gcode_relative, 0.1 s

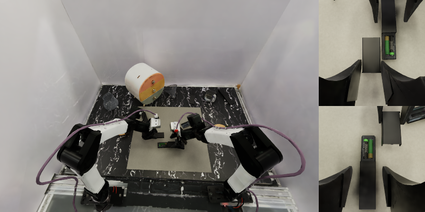R 261 -44 55, -1 88 -47, 100 1 1, 56. L 300 48 70, 1 -82 -57, -100 -1 -1, 34. Camera -81 8 817, 62 2 -78, -1 -100 -3

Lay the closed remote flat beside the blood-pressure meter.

T1 G91 G1 X0.3 Y0.1 Z-4.2 A0.0 B0.0 C0.0 S55.9
T2 G91 G1 X-6.4 Y-2.3 Z-1.6 A0.0 B0.0 C0.0 S18.2
